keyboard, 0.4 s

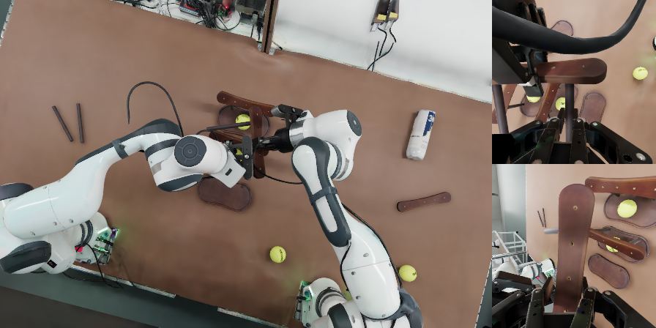R 33 1032 110, -69 71 -10, 72 70 3, 46. L -26 1034 61, 27 96 -1, 3 -2 -100, 14. Camera 1436, 1 100 6, 100 -1 0

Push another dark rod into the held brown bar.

R> d2 r2 w2 x4 L> x14
